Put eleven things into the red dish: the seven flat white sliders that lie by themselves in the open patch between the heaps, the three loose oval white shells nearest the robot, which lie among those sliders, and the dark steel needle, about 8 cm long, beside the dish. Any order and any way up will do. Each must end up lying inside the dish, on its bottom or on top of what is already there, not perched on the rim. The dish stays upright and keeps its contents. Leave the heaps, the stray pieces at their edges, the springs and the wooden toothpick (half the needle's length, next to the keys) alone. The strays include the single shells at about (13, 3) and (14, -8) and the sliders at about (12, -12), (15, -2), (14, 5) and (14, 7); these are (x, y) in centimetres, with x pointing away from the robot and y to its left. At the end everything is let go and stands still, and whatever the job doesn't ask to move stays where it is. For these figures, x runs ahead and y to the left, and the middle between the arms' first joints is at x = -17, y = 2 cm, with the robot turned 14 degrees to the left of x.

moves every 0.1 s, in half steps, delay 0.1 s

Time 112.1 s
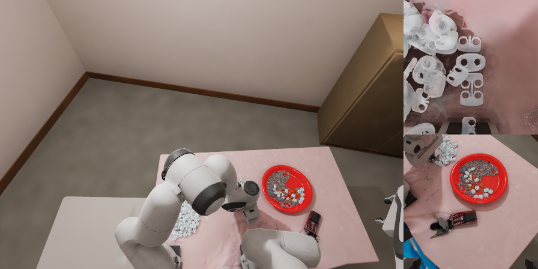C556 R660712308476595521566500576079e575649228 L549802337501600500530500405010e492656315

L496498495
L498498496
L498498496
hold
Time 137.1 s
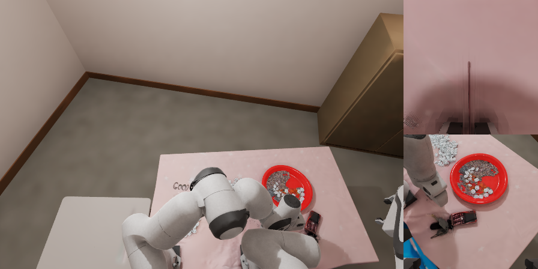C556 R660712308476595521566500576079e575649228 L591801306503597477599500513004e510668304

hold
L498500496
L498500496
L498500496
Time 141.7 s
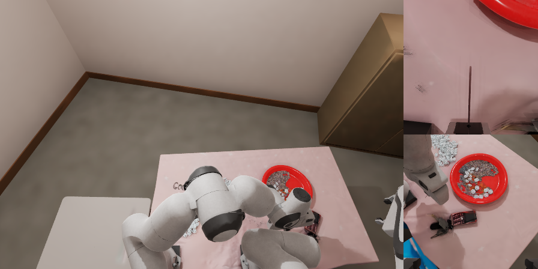C556 R660712308476595521566500576079e575649228 L596785307503597477599500513000e505661301

L518482587
L528490613
L534498629
L541508633497506498500
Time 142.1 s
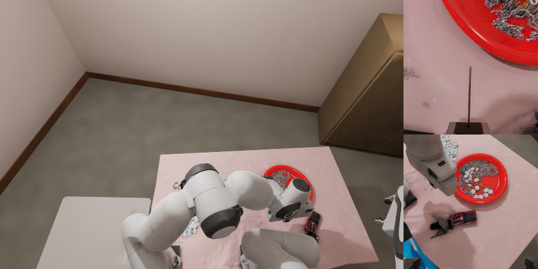C556 R660712308476595521566500576079e575649228 L596780323502597478599501515000e504662305

L547520630497506498500
L553526629497506498500
L554534627497506498500
L556536628498506496500
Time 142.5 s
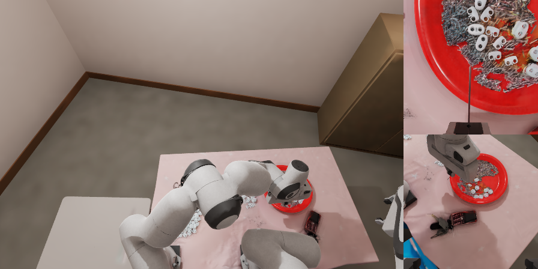C556 R660712308476595521566500576079e575649228 L600780342502597478599502515000e505668312

L551550613498506496500
L548564600498504496500
L538574567498504496500
L533576540498506496500
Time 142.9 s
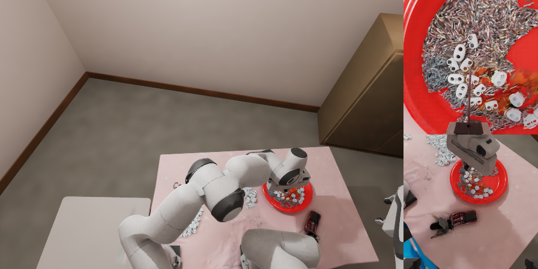C556 R660712308476595521566500576079e575649228 L603784355502597478599502515000e508676317

L528568520498506496500
L524558511498506496500
L521544509498506496500
L519536507498506496500
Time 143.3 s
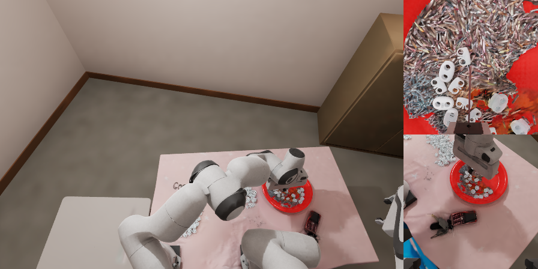C556 R660712308476595521566500576079e575649228 L604792357501597477599502515000e510683319

L520526506500506496500
L518522505500506496500
L518518505500506496500
L518518505500506496500
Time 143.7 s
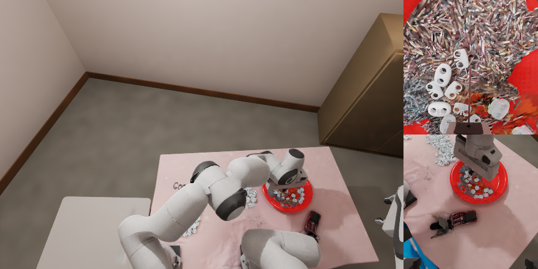C556 R660712308476595521566500576079e575649228 L604793357501597477599502515000e511685319

L516518505500506496500
L516518505499504494500
L514518504
L512514503
L509508501
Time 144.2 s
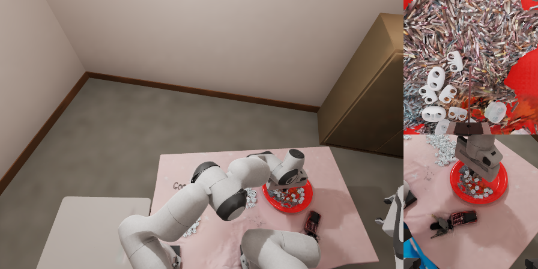C556 R660712308476595521566500576079e575649228 L605795357502597477599501513000e512687319

L507502500
L503496499
L500494500
L498494499
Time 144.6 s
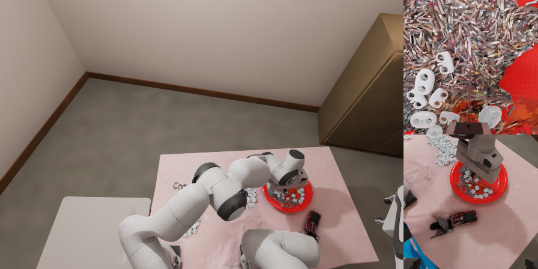C556 R660712308476595521566500576079e575649228 L607796357503597477599500513000e512688320

L496496500
L496496500
L496498500
L495498497
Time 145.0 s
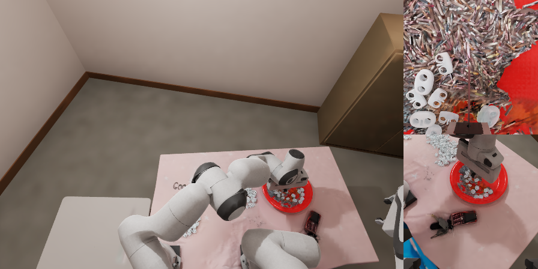C556 R660712308476595521566500576079e575649228 L607795358503597476599500513000e512688320

L496498495
L496498495
L496498495
L495498497
L495498497
L497498498501500503520
L497496498501500503520
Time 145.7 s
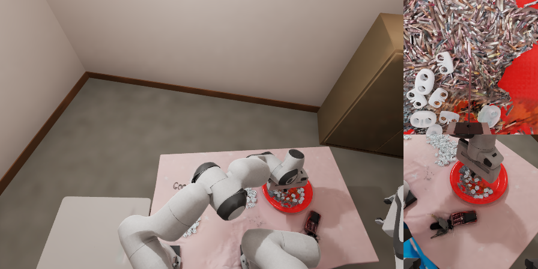C556 R660712308476595521566500576079e575649228 L606795357503597476599500513015e512688320

L498496499500500500511
hold
hold
hold
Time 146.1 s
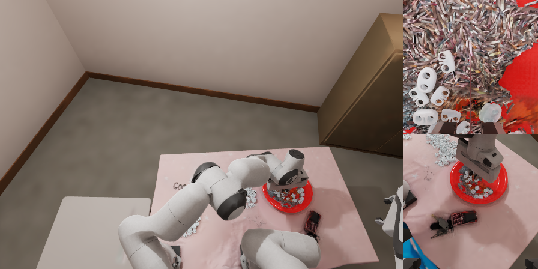C556 R660712308476595521566500576079e575649228 L606795357503597476599500513019e512688320

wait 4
L501492503502500501500
L501484503
L500458500511500502500
L499436497515500503500
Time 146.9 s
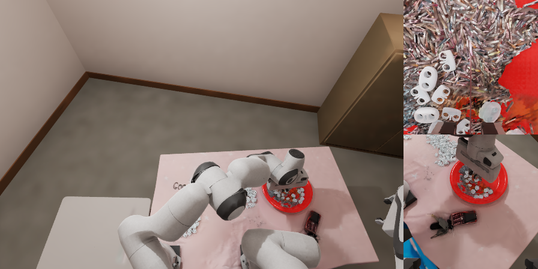C556 R660712308476595521566500576079e575649228 L607792357504597477599499513019e511684318

L495402485525500506500
L493378474532500506500
L489378462535498508500
L486386455535498508500
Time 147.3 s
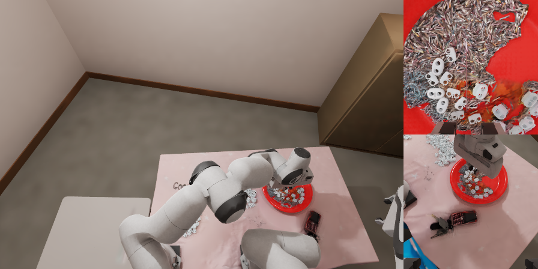C556 R660712308476595521566500576079e575649228 L608779355503599487599499512019e510676314

L482416458529498507500
L483444468523498505500
L485476483517498504500
L489496498512498503500
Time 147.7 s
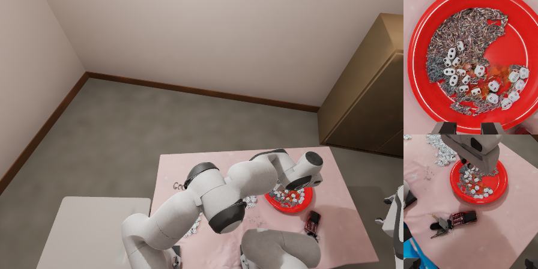C556 R660712308476595521566500576079e575649228 L606766348501600497599499512019e507665306

L493506507509498504500
L496506509508498503500
L502504508508498503500
L503502507508500503500
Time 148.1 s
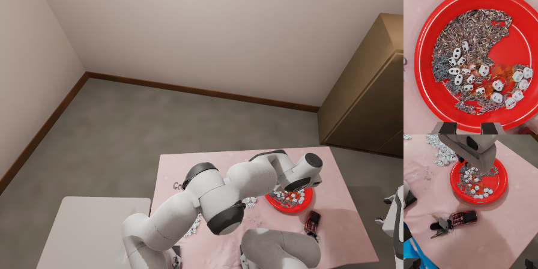C556 R660712308476595521566500576079e575649228 L605767349500600498599500512019e506664305

L505502503506500502500
L506502502
L506502502
L503502502
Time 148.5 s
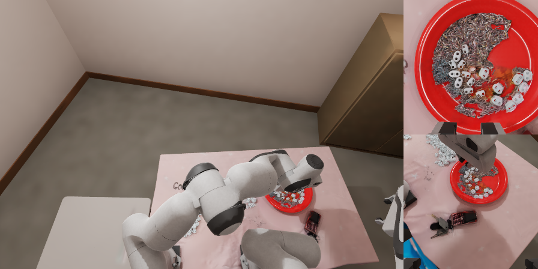C556 R660712308476595521566500576079e575649228 L605766349500600500599500512019e506664305

L502502504
L502502504
L503502502
L503502502
L504502500
L504502500
L504502500
L504502500
L504502500
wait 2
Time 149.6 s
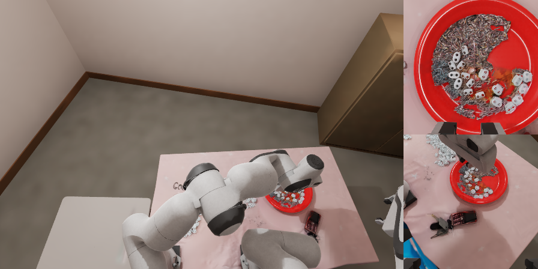C556 R660712308476595521566500576079e575649228 L605767349500600501599500513019e507664305

hold
hold
hold
hold
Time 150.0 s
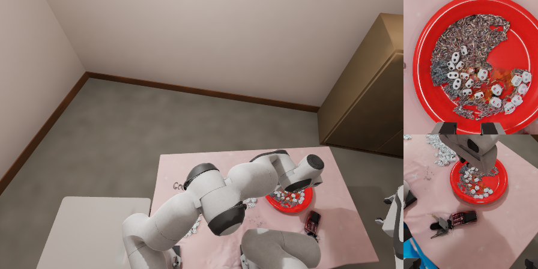C556 R660712308476595521566500576079e575649228 L606767349500600501599500513019e507665305

hold
hold
hold
hold
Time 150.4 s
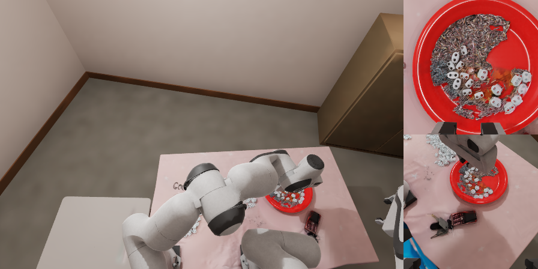C556 R660712308476595521566500576079e575649228 L606767349500600501599500513019e507665305

done
